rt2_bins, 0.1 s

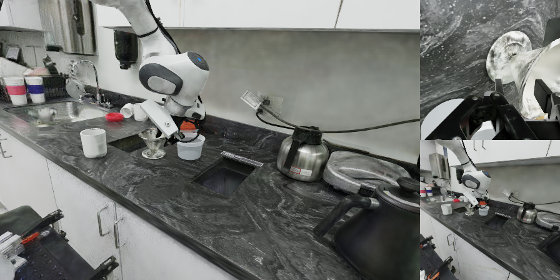R 540 48 76, 14 53 -84, -1 85 53, 42. Camera 11 -469 369, 80 47 -36, 54 -84 8

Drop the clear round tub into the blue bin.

0 132 118 134 120 127 124 135
